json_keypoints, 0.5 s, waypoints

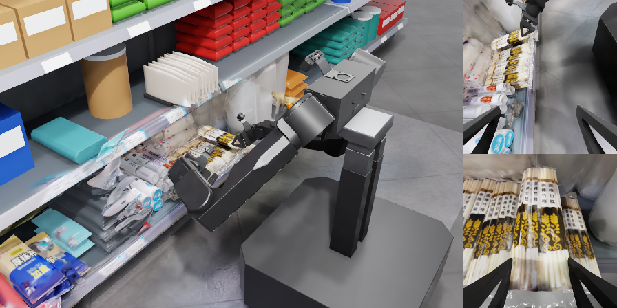R 646 -240 128, 78 -1 -63, 0 -100 1, 68. L 524 159 248, 20 -79 -57, -94 1 -34, 96. Base. Camera -406 1289 1325, 48 -67 -56, -81 -58 0
{"right": {"points": [553.2, -238.6, 203.3, 646.5, -195.8, 127.2, 646.1, -283.3, 127.9]}, "left": {"points": [499.5, 254.3, 316.4, 469.1, 159.4, 227.9, 578.2, 158.5, 267.3]}, "base": [0.0, 0.0, 0.000]}

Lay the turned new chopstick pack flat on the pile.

{"right": {"points": [558.3, -235.5, 207.9, 650.0, -212.6, 130.5, 650.1, -258.9, 130.7]}, "left": {"points": [499.8, 254.0, 316.4, 468.7, 159.5, 227.6, 578.7, 158.9, 266.0]}, "base": [-0.2, 0.0, 0.000]}
